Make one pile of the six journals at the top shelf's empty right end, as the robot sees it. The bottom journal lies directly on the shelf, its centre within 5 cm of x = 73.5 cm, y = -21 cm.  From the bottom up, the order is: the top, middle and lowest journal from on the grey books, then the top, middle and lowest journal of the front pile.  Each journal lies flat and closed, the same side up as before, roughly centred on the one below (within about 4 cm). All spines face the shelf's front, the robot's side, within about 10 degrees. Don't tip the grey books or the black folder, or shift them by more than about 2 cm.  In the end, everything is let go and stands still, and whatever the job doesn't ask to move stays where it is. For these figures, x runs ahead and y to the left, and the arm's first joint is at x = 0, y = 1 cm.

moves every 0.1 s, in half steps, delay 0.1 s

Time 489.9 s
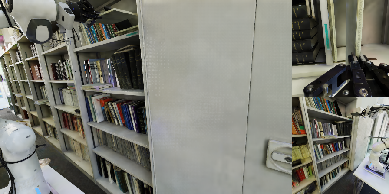C513 R452433449563495578500400494007e326497351

R514516553488500496493
R511518550488498496493
R507518548488498496493
R506514543490498497493
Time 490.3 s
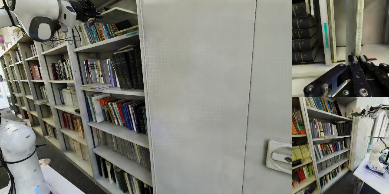C513 R454434451563497578500400496007e327495353

R501506535494498497493
R499498522
R497494508
R496494497
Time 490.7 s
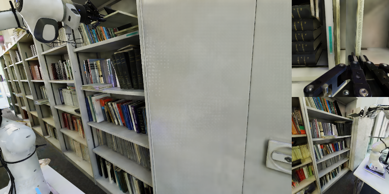C513 R454436456562500578500400500007e329493355

R497496493
R497498491
R497500493
R499502496
